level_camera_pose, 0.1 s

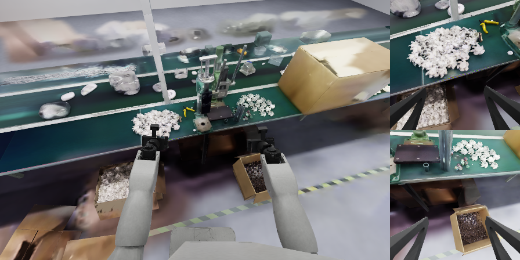R 353 728 426, 8 63 77, 99 -14 1, 89. L -219 726 441, -7 63 77, 99 12 -1, 89. Base. Camera 895, 0 83 57, 100 0 0
R588682356508563577599486501089 L445682360493563577599512499089 B500500500

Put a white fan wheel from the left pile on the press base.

B509495496
